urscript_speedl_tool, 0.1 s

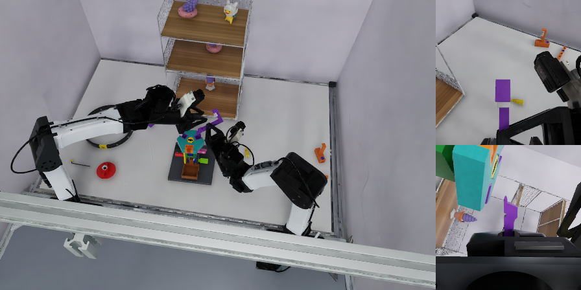R -21 986 704, -37 0 93, -29 -95 -12, 12. L -46 911 692, 83 46 31, 35 0 -94, 27. Camera 1202, 1 84 54, 100 -1 0

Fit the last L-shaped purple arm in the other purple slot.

speedl(in_tool([0.000, 0.000, 0.000, 0.00, 0.00, 0.00]), a=5) # right
rq_move(255) # right
speedl(in_tool([-0.112, 0.006, -0.047, 0.00, -0.27, 0.01]), a=5) # left
rq_move(182) # left
